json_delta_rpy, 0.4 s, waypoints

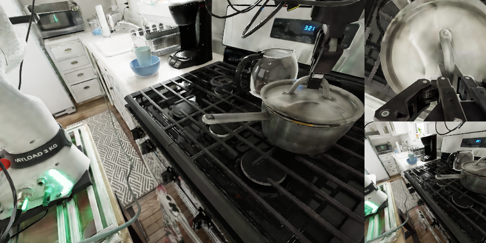R 554 -321 188, -3 -2 -100, 87 49 -3, 13. Camera 147 -471 385, 37 69 -62, 83 -55 -11

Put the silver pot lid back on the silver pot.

{"arm": {"position": {"x": 8.7, "y": -0.2, "z": -13.6}, "rotation": {"roll": 0.3, "pitch": -1.3, "yaw": 0.0}, "grip": 0.00}}
